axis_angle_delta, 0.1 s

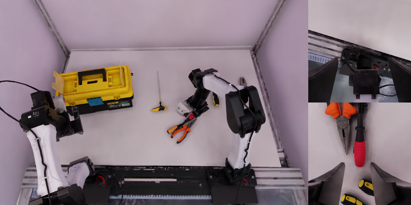R 304 -172 49, -24 24 -94, 74 67 -2, 46. L 131 360 196, 32 10 -94, 31 -95 0, 88. Camera -172 -7 975, 50 3 -87, 1 -100 -3

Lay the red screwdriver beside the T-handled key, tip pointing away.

right position: 0.4 0.1 -2.2; rotation: 0.10 -0.43 -0.90 1.1
left position: 0.0 0.0 0.0; gripper: 8.8
